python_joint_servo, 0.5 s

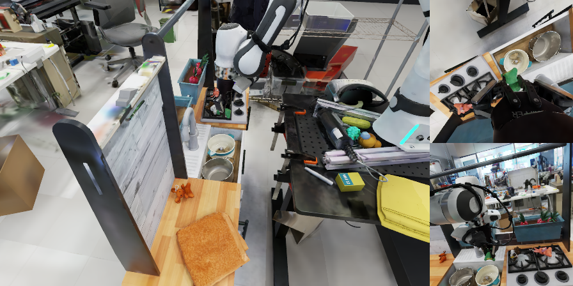R joints -24 47 9 -110 -16 156 20, 584 -134 219, 0 2 -100, 39 92 1, 39. Camera 477 712 826, 13 -72 -68, -98 -18 1
arm.servo_j([-0.416, 0.813, 0.165, -1.920, -0.276, 2.715, 0.351])
arm.gripper.move(0.039)

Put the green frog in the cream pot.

arm.servo_j([-0.335, 1.024, 0.135, -1.798, -0.367, 2.805, 0.258])
arm.gripper.move(0.000)
